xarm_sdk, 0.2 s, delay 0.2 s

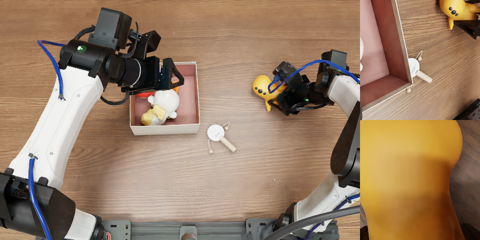R 384 -273 29, 27 42 -87, 72 -68 -11, 58. L 334 55 236, 13 -64 -75, -15 -76 63, 84. Camera 29 33 895, 31 -1 -95, -1 -100 1
right.set_servo_cartesian([383.5, -272.5, 29.4, -172.9, -28.9, 43.1])
right.set_gripper_position(532)
left.set_servo_cartesian([333.6, 54.8, 235.6, 140.2, -11.3, -1.9])
left.set_gripper_position(763)

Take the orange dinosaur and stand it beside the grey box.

right.set_gripper_position(394)
left.set_servo_cartesian([323.2, 54.9, 257.6, 133.3, -8.4, 3.8])
left.set_gripper_position(769)
